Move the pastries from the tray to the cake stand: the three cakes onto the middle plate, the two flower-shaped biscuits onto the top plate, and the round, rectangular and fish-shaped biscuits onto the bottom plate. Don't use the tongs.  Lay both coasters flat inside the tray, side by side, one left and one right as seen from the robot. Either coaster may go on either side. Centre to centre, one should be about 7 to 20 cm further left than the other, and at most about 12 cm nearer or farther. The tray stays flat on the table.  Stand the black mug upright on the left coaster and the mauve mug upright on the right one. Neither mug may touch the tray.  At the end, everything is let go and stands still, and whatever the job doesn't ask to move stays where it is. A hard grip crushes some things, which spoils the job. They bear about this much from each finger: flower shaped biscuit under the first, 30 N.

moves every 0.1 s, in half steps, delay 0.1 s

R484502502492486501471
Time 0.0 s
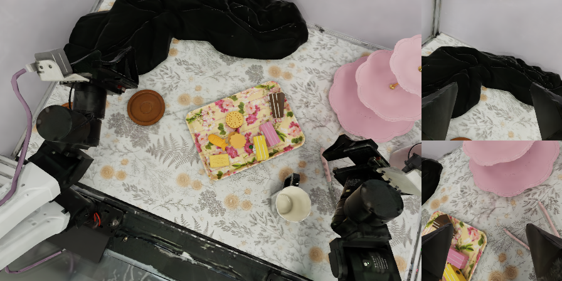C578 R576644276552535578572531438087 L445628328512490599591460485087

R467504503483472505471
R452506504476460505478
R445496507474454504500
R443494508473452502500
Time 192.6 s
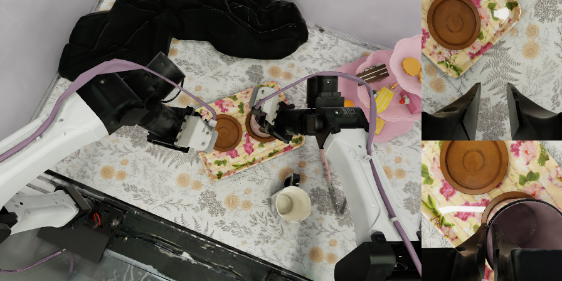C578 R527673297434572521532501595007 L481655284552583479464499407030

hold
R502498499499500498520 L475490512502490499500
R502494499499500498520 L451482524500480500500
R501470497499500498518 L428472535500470500500
R500446496 L413466535500466500500
R503424490497504499500 L407468526497466503500
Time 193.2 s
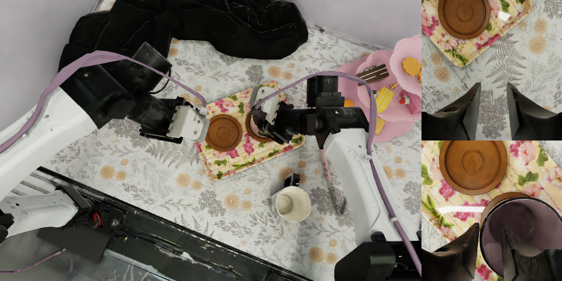C578 R527673297434572522532501595026 L476652289556582486473501404030

R503414481497506499500 L407474520495468504500
R504422457492516497500 L406478518491468506500
R508428445494524496500 L407476520491468506500
R512444426493538492500 L410472519493470505500
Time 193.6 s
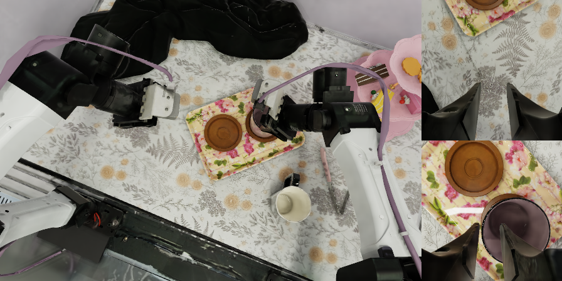C578 R527663297434571525534500594026 L463648296557582497492501400030

R516470412489548489500 L416464521496470501500
R520488410487556488500 L418460520498472501500
R522494420488560487500 L417460518498472501500
R527494427491562488500 L442472506498482501500
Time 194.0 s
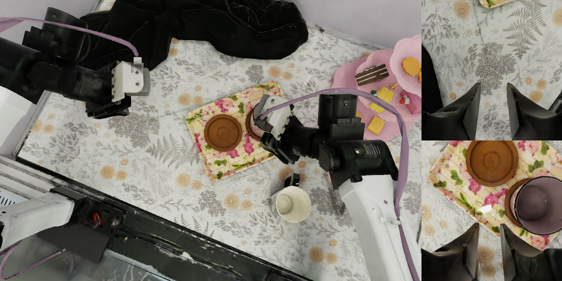C578 R527657283440573533550502586026 L451643302556582506511500401030

R530496430491564488500 L468484491496492500500
R532496429491566488500 L490494480
R533498426491566488500 L497494482
R532500425488568487500 L498494484
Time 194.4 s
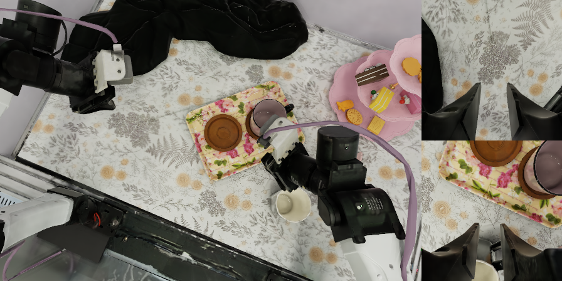C578 R528655271452576544570502571026 L445641304556583510518500402030

R534500424488568487500 L499494486
R533504448489554489500 L499494487
R537510447487552490500 L499494492
R537516447486550491500 L500494496
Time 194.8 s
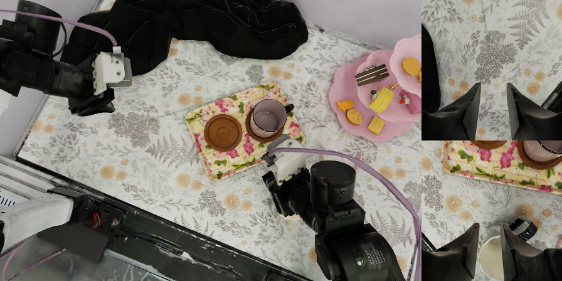C578 R530652261465577553585501553026 L445641303556583508517499401030

R532518440486546491500
R528514452487536490500
R529512460489534489500
R532516466487532490500
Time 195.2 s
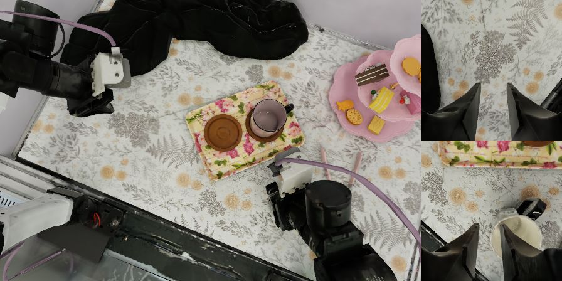C578 R530652254473579555592503540026 L445640302556582508516499401030

R529516465489530489500
R530514467490528491500
R528512467492526490500
R529512469492524490500
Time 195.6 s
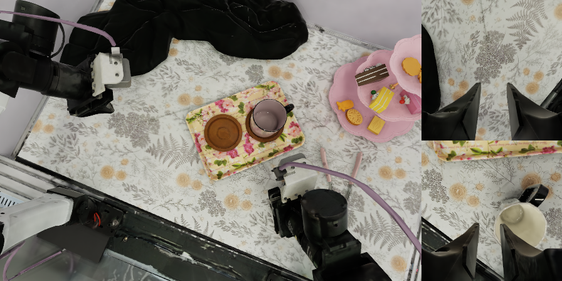C578 R531652251478580556595504532026 L445640302556582508516499401030

R527514470491524488500
R528514474491522488500
R527514481493518488500
R526514485494516490500
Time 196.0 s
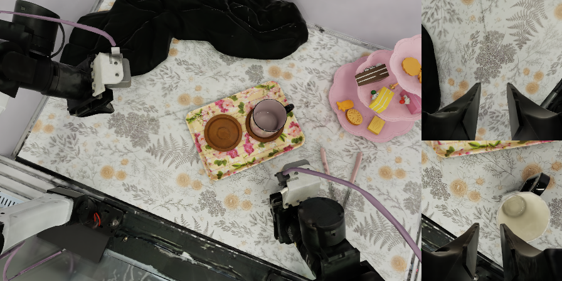C578 R532652248481581555596505526026 L445640302556582508516499401030

R525514488496512489500
R524512490496512489500
R524512490496510489500
R522512491496510489500
